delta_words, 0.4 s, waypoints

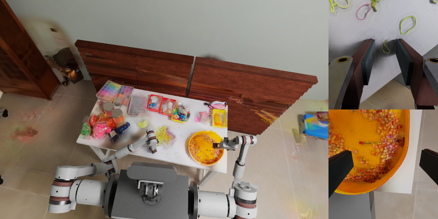R 415 1196 463, 1 97 23, 99 2 -12, 78. L -57 1315 489, 1 100 0, 54 -1 -84, 27. Camera 1333, 2 84 54, 100 -3 0

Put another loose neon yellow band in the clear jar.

R tipaway 0 L down 3 close 2
